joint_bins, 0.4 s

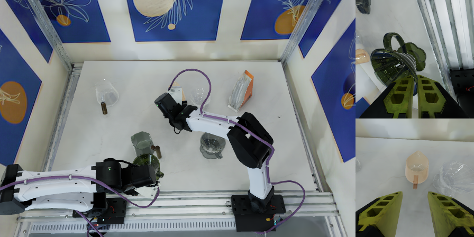R joints 49 113 79 -15 34 33, 403 11 120, 78 4 -63, 6 -100 0, 47. L joints -80 55 41 -63 -18 39, 85 143 115, 35 -17 -92, -84 39 -38, 4. Camera -170 3 967, 51 -1 -86, -2 -100 -1

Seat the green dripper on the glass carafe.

128 128 128 128 128 128 131 127 128 128 128 128 127 0
